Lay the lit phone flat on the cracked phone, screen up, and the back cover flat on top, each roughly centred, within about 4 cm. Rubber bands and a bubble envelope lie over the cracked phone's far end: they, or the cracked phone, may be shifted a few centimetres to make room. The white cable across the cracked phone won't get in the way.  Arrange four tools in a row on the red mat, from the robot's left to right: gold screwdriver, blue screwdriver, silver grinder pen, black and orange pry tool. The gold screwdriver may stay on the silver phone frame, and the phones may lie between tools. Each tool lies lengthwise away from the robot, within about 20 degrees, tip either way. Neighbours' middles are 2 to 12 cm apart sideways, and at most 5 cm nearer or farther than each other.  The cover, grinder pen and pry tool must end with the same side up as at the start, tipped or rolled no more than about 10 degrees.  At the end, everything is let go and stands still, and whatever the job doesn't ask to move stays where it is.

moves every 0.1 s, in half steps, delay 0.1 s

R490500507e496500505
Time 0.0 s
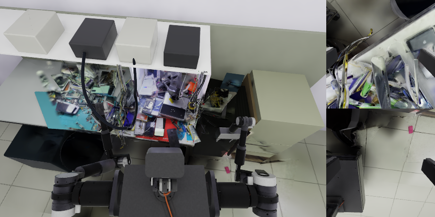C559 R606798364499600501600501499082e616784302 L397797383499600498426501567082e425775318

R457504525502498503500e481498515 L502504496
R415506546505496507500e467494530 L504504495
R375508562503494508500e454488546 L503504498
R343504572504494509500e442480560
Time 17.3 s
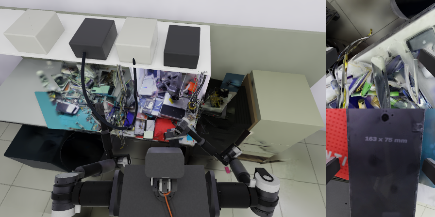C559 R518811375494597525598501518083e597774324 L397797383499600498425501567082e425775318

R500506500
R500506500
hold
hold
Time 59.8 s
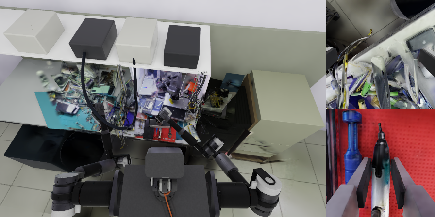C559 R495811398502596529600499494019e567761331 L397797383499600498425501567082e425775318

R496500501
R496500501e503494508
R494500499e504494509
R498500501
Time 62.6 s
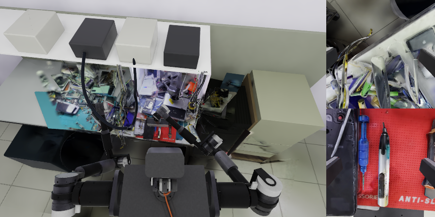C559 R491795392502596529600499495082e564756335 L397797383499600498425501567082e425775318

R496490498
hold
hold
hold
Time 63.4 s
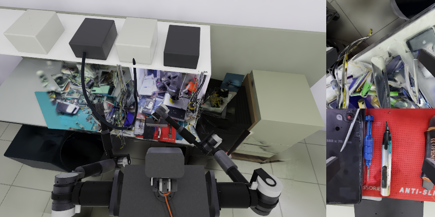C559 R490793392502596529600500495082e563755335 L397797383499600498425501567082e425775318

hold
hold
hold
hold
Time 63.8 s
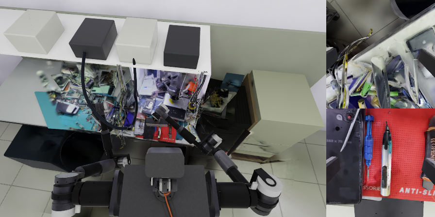C559 R490793392502596529600500495082e563755335 L397797383499600498425501567082e425775318

hold
hold
hold
hold
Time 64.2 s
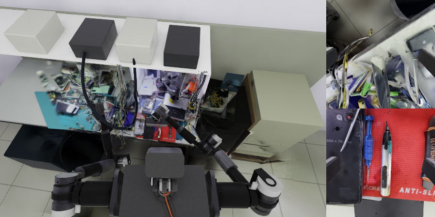C559 R490793392502596529600500495082e563755335 L397797383499600498425501567082e425775318

done
